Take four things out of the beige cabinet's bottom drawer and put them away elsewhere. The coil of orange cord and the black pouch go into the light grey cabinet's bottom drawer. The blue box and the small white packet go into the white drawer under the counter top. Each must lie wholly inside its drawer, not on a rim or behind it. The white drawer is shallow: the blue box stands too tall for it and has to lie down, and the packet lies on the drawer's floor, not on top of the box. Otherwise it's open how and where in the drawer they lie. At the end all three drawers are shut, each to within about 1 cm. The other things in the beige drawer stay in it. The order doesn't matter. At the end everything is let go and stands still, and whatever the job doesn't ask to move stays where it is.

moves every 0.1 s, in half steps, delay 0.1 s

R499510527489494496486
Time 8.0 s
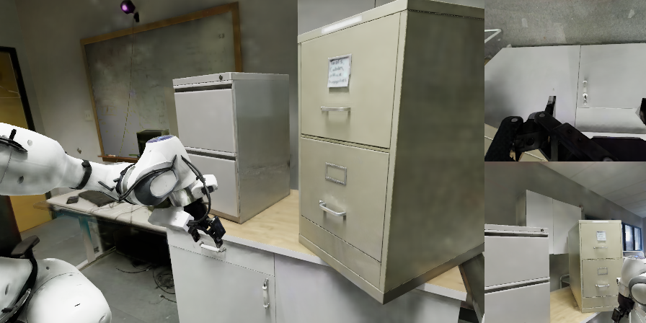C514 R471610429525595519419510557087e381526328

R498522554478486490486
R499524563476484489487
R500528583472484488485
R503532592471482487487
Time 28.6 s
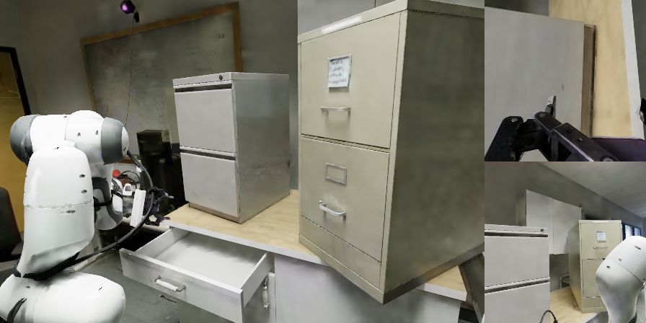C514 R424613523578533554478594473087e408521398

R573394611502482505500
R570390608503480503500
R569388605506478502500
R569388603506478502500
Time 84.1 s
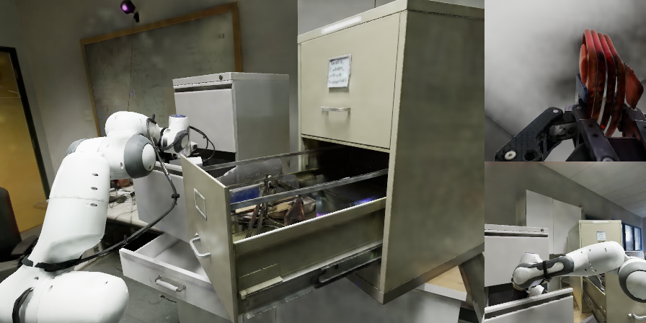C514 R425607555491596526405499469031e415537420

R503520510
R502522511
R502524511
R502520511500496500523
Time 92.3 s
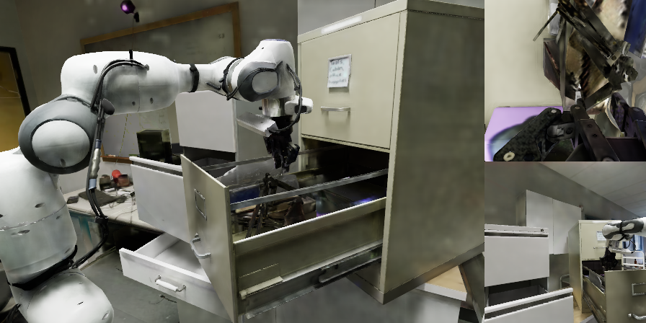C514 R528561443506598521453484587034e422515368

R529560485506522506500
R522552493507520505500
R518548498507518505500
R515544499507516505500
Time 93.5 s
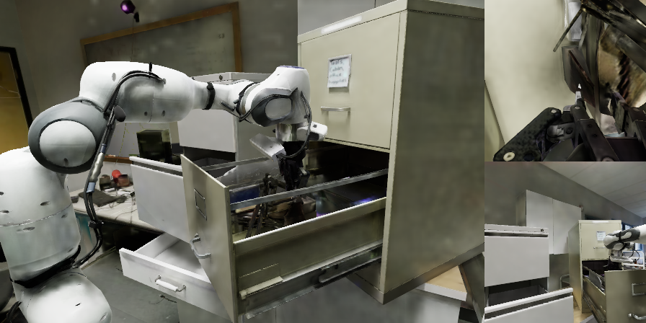C514 R533576438504598518466484593034e425515370

R504510506508508501500
R504508506508508501500
R504508506508508501500
R504508506508508501500
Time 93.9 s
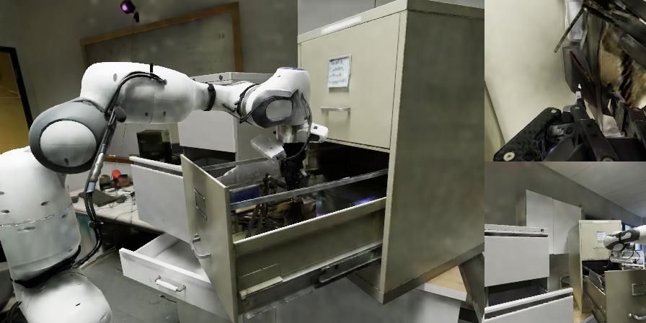C514 R534576438504598519467484593034e425516370

R502508505506506500500
R501504503
hold
hold
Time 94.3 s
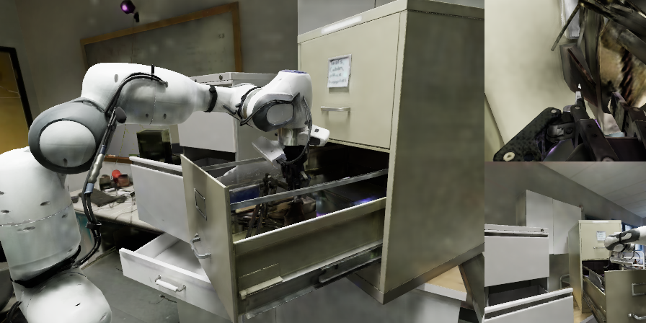C514 R535578439504598521469481593034e425515370

R496496499
R496498499
R496498499
R496498499
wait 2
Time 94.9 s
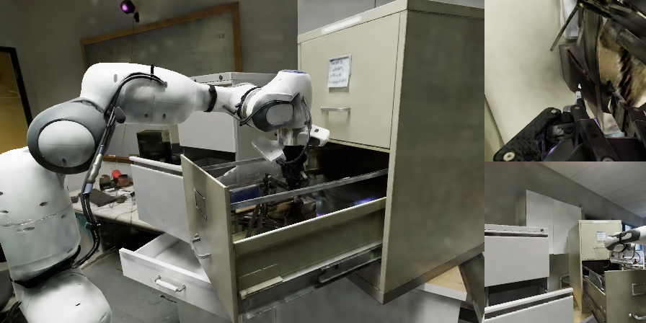C514 R534577438504598521469481593034e425515370

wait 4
R504514506
R507528509
R511540510498496499500
R512546513
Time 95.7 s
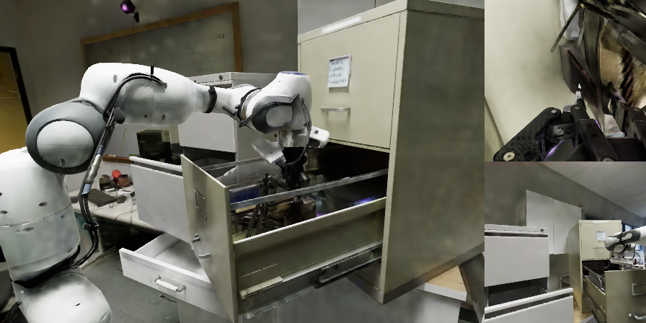C514 R534580439504598522470481593034e425515370

R512542513
R511534510
R511524504
R511516498
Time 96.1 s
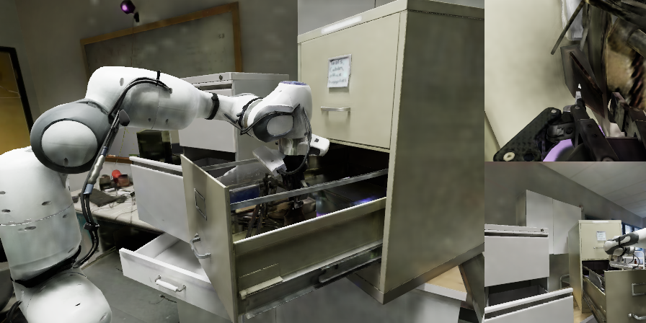C514 R535585439504598521470482594034e426516371

R513512492
R518512485
R519516483
R518522485
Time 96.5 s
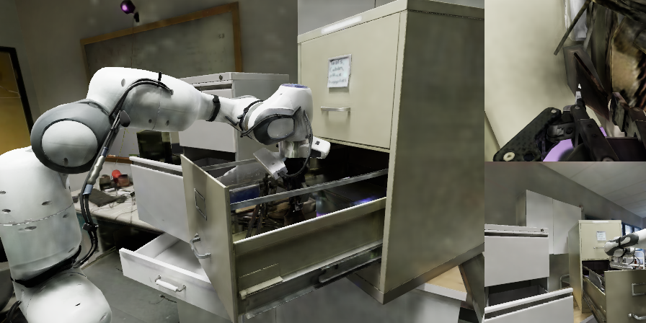C514 R536586438504598521469482593034e426516371

R514528490
R512530496
R511530498
R511528500
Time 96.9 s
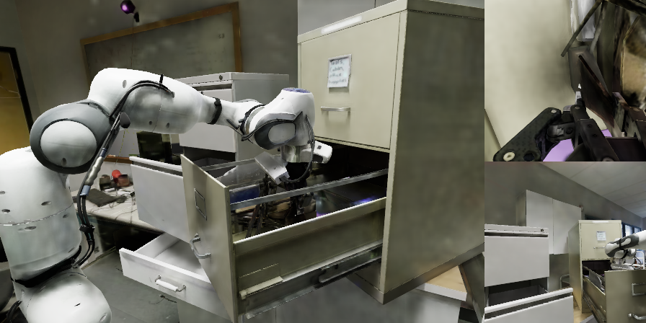C514 R536589437504598521469481593034e426516371

R511526500
R511526500
R511522500
R513516500500496500465
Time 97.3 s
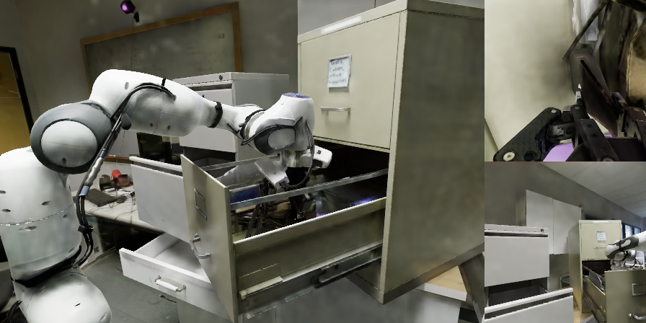C514 R536592437504598521469481593034e426516371

R513512500500496500465
R513508500500496500468
R511510500500496500477
R509510499499496502483
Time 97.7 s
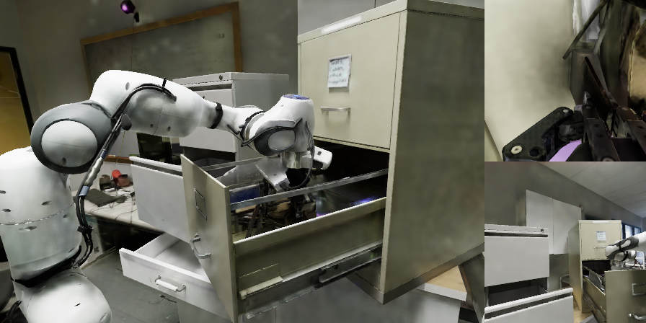C514 R536592437505598521469481593016e426516371

R509510499499496502484
R507512498499498502484
R506512500
R506510500
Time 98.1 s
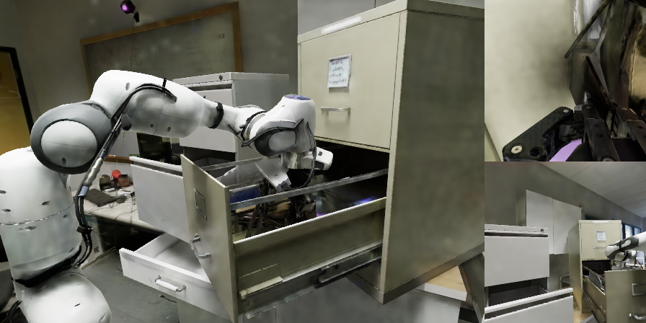C514 R537592437504597522468480593016e426516371

R506510500
R506510500
R506510500
R506510500
R506510500
R506508500
R506508500
R506508500
R506508500
R504508499
R504508499
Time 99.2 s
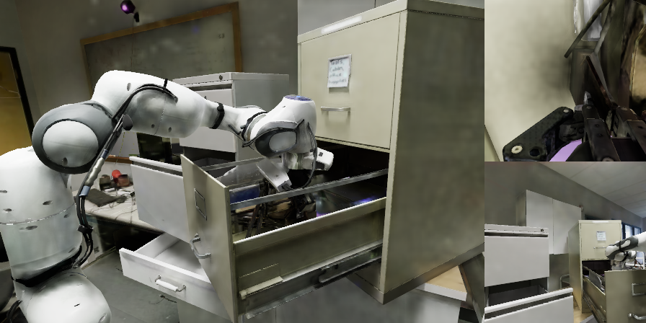C514 R537592437504597522468480593015e427516371

R505506498
R503506497
R503506497
R503506497
R503506497
R503506497
R503504497
R503504497
R503504497
R503504497
R503504497
R512488491491502497490
R519472488483506494490
R525442483478504490490
R526412482476502489490
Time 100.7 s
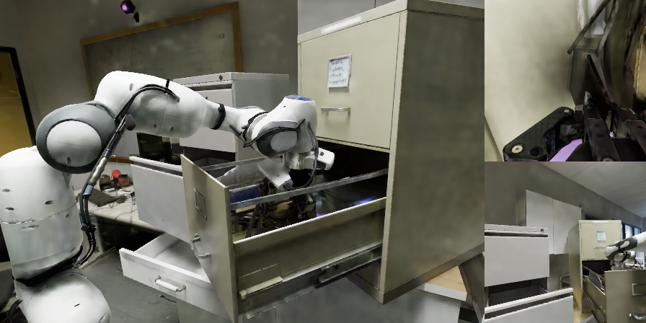C514 R539592436506598518467485593014e427516372

R518380492481496487490
R511358500485494484490
R491342514492488480490
R472332524497484480490
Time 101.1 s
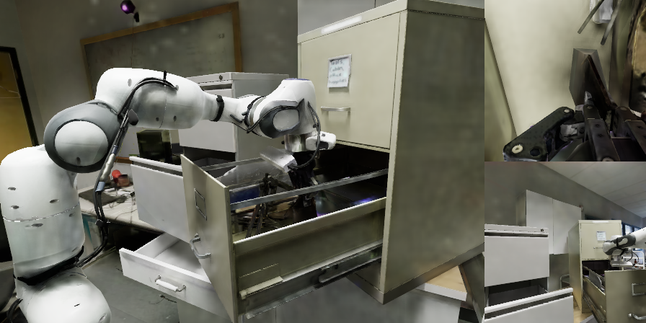C514 R543579436512599511463494593014e428516373

R447328534503480480490
R450366521503484486490
R442368520505484487490
R437366522505480485490
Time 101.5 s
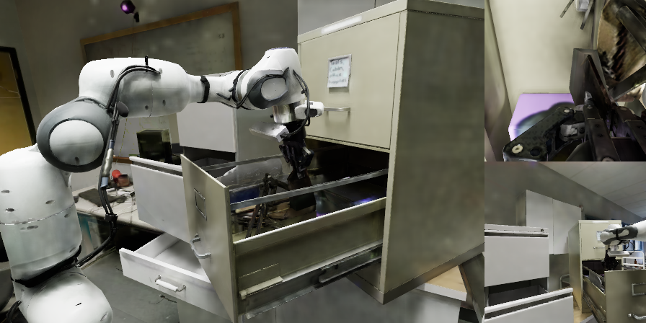C514 R538560442517597515454495589014e425516372

R429354532508478484490
R418342539508474484490
R432376523507482487490
R432378523507482487490
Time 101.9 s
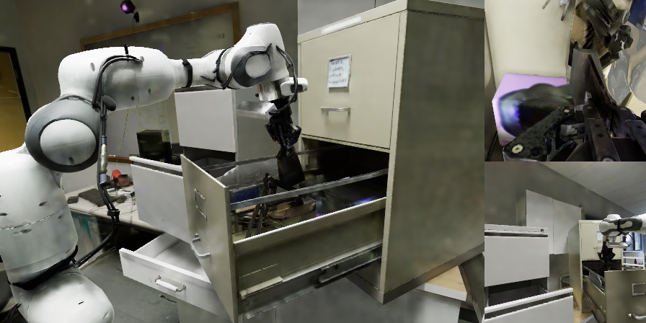C514 R529543450521595522444494582014e421515369

R425384533507478487490
R410380549507472487490
R405394558506472489490
R405412558505472491490
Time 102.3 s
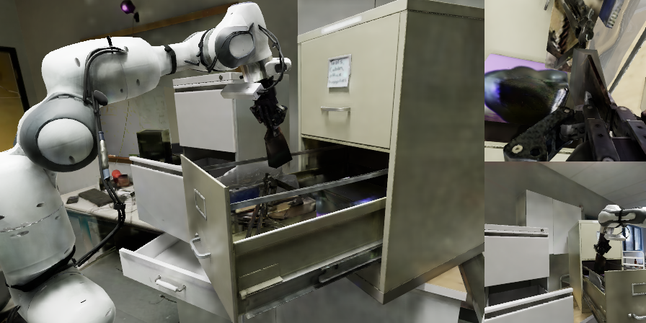C514 R519531457523593527434495575014e419514369

R412430556505474493490
R434448536501482496490
R437458535501482496490
R435464540501482496490
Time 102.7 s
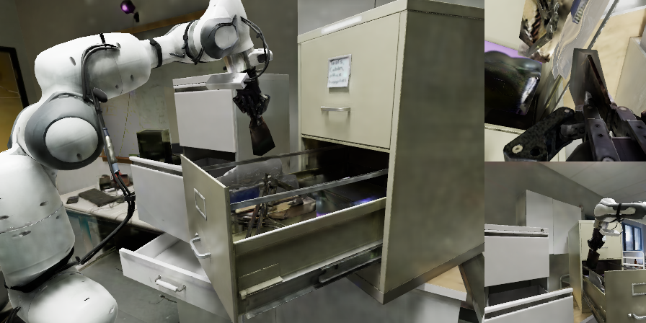C514 R509526466522593531425496566014e418514370

R426468552501478496490
R438470542501484496490
R438476544499482497490
R437480546499482497490
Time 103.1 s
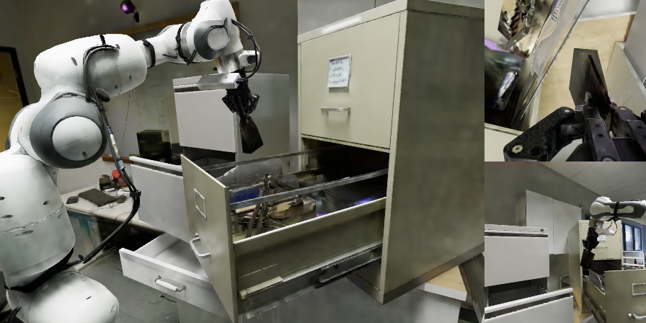C514 R501526475519593532419496559014e418514371

R432484554499480497490
R442480543499484497490
R442484545499484497490
R439486546499482497490
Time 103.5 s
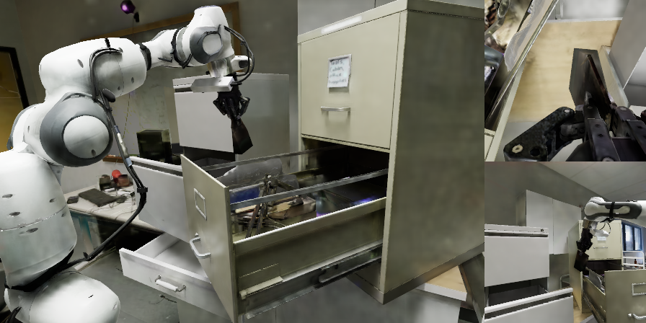C514 R493528483516593532414498551014e418515374

R433490552499480497490
R443486541501484498490
R444488544501484496490
R443490548501484496490
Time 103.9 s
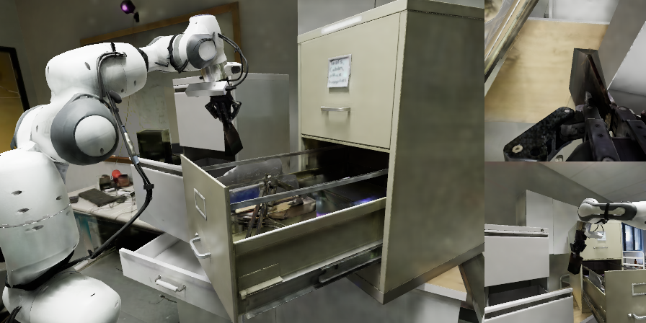C514 R485532491513594531410498543014e418515377

R436494556501482496490
R447488547503486497490
R447490549504484495490
R445492553504482495490
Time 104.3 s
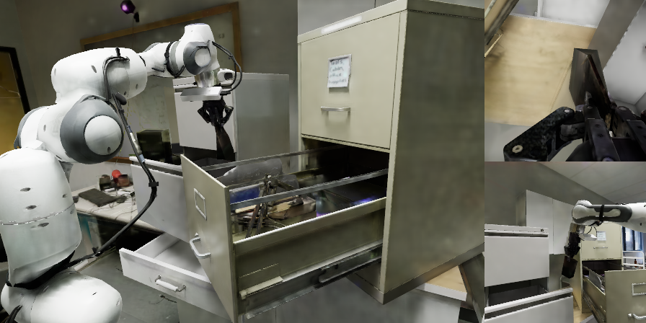C514 R477536499510595530406499535014e418516381

R439496559504480495490
R449490548504484495490
R447494549504484495490
R446496551504484495490
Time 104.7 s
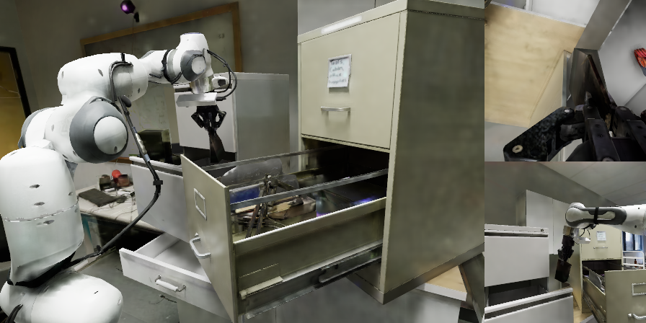C514 R469541506508595529403500526014e417517384

R439500557504482495490
R450492546504486495490
R449496548504486495490
R447498549504484495490
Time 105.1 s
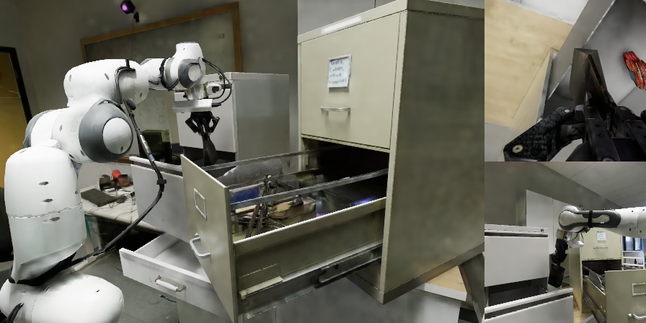C514 R461546514505596528402500518014e417518388

R443502554504482495490
R450496546504486495490
R456494541504488495490
R462488535506490496490
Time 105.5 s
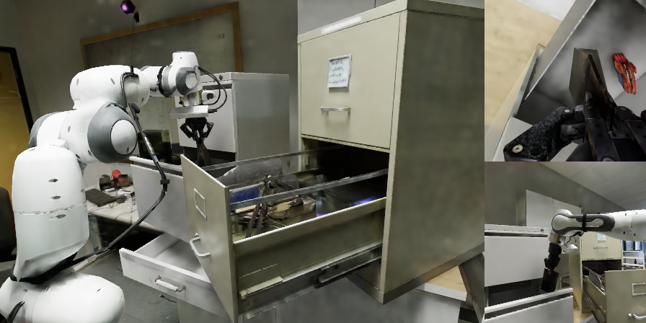C514 R454552520503596527400500510014e417519392

R468484531506490496490
R472482526506492496490
R473478522506492496490
R476474519506494496490
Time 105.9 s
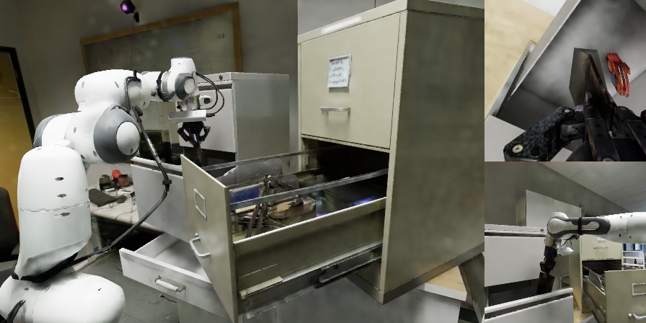C514 R450556524502596526400500505014e417521395

R479472518506494496490
R479470516508496496490
R479472516508496494490
R479472516506496496490
